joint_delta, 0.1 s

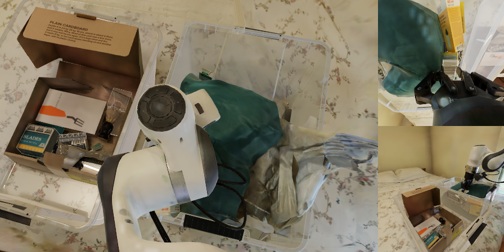R joints 2 -1 22 -134 -6 142 31, 500 216 171, 19 0 -98, 1 100 0, 44. Camera 267 132 958, 32 8 -94, 25 -97 0

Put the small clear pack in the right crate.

R502514503506475516523460
